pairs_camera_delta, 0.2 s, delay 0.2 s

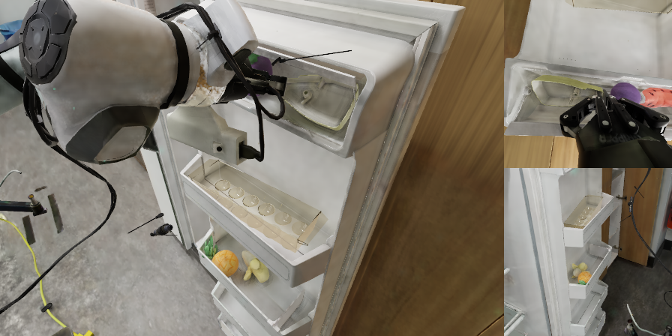R 40 -140 499, 59 -11 80, -78 -32 54, 10. Camera 915, -3 -76 -65

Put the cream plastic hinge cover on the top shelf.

position x=+6 y=+0 z=-3 rotation rx=+0.2 ry=+0.4 rz=+0.6 grip=+13
